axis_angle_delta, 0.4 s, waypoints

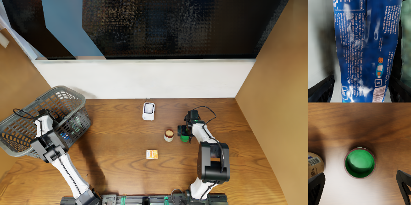R 372 -281 84, 31 -2 -95, -8 -100 0, 96. L 409 585 42, 15 6 -99, 43 -90 1, 71. Camera -49 -47 916, 64 -1 -77, -2 -100 0

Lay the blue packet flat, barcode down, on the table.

right gripper: 9.7
left position: -0.1 0.2 0.2; rotation: 0.96 -0.27 -0.02 0.4; gripper: 6.6
